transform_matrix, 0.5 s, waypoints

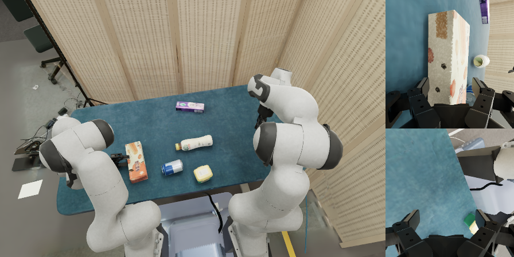R 412 -351 218, -38 27 -89, -82 34 46, 85. L 400 356 45, 27 -85 -45, 13 -43 89, 66. Camera -168 11 1176, 55 -3 -83, -9 -100 -2
right matrix: -0.424 -0.821 -0.382 0.412 -0.901 0.342 0.266 -0.351 -0.088 0.457 -0.885 0.218; gripper: 0.085
left matrix: 0.955 0.129 0.268 0.400 0.297 -0.429 -0.853 0.356 0.005 0.894 -0.447 0.045; gripper: 0.066

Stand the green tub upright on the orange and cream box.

right matrix: -0.404 -0.832 -0.381 0.409 -0.910 0.324 0.258 -0.350 -0.091 0.451 -0.888 0.218
left matrix: 0.971 0.096 0.219 0.383 0.238 -0.454 -0.859 0.371 0.017 0.886 -0.463 0.117; gripper: 0.084
